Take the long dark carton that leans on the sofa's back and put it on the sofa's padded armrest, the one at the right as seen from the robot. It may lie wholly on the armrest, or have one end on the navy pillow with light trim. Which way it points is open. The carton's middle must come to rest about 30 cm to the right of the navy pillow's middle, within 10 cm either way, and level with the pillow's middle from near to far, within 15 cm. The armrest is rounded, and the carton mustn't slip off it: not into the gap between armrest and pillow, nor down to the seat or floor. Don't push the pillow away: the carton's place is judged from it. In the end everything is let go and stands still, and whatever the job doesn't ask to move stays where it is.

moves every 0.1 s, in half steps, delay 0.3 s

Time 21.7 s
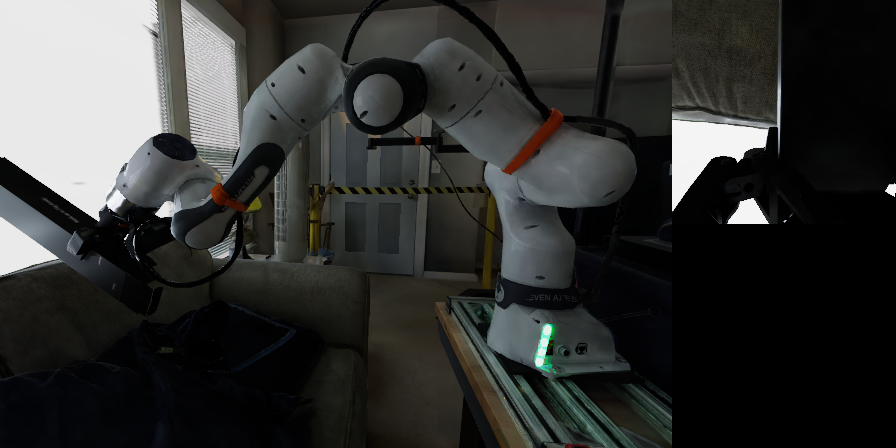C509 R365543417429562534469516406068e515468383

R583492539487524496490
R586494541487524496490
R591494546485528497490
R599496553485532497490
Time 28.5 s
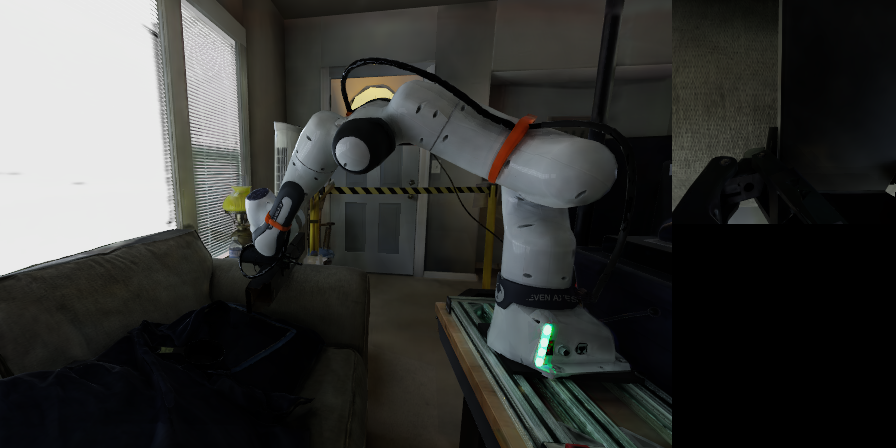C509 R441591517501586551401493514068e515480413

hold
hold
hold
hold
hold
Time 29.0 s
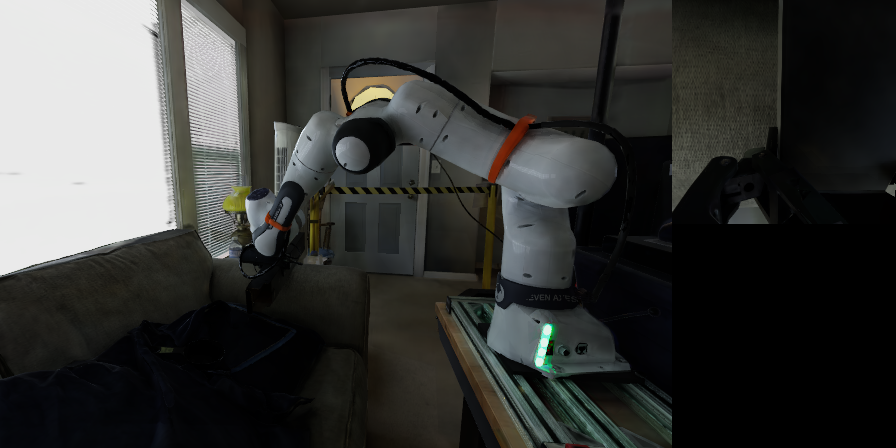C509 R441591517501586550401493513068e515480413

R503500496500500500521
R503500496500500500521
R504500498500500500521
R504500498500500500514
hold
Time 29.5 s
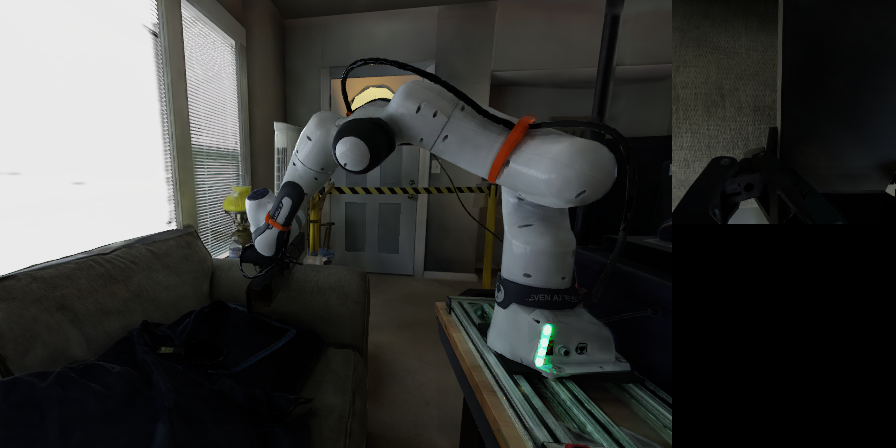C509 R441591517501586550401494513075e515481413

hold
hold
hold
hold
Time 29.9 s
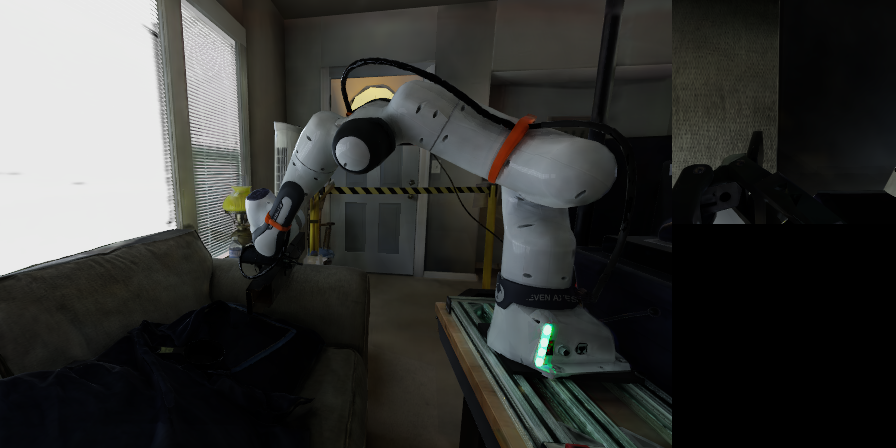C509 R441592517501587550401494513089e515481413

R500496500
R500496500
R500496500
R499462480
R500428460
R500398439
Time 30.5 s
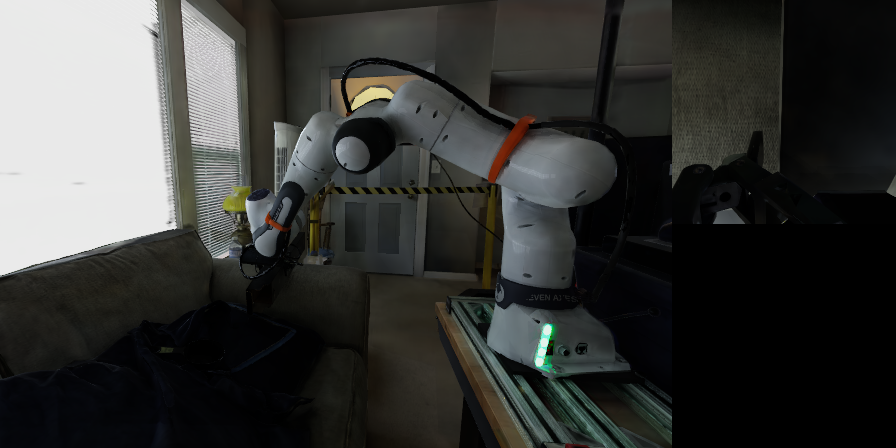C509 R442592517501587550401494513089e515479413

R503380427
R511376420
R520378420499502494500
R524416443501502493500
